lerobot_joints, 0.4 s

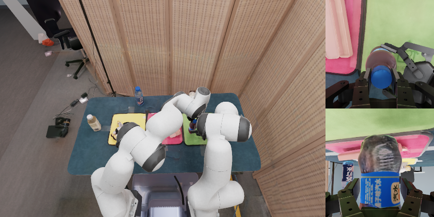R joints 7 31 -31 -130 83 92 -25, 486 -222 105, 22 91 -35, -97 23 0, 57. L joints -57 28 14 -95 -6 123 -94, 486 -221 202, 2 1 -100, 14 -99 -1, 27. Camera -116 -26 1214, 57 3 -82, 1 -100 -2
{"right_j1.pos": 7.1, "right_j2.pos": 31.3, "right_j3.pos": -30.7, "right_j4.pos": -130.2, "right_j5.pos": 82.7, "right_j6.pos": 92.1, "right_j7.pos": -24.5, "right_grip.pos": 68, "left_j1.pos": -56.6, "left_j2.pos": 27.9, "left_j3.pos": 14.2, "left_j4.pos": -95.2, "left_j5.pos": -6.2, "left_j6.pos": 122.8, "left_j7.pos": -93.8, "left_grip.pos": 32}

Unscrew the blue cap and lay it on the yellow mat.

{"right_j1.pos": 7.0, "right_j2.pos": 31.5, "right_j3.pos": -30.7, "right_j4.pos": -130.2, "right_j5.pos": 82.7, "right_j6.pos": 91.8, "right_j7.pos": -24.7, "right_grip.pos": 21, "left_j1.pos": -57.1, "left_j2.pos": 26.7, "left_j3.pos": 15.4, "left_j4.pos": -92.7, "left_j5.pos": -7.7, "left_j6.pos": 118.2, "left_j7.pos": -100.8, "left_grip.pos": 1}
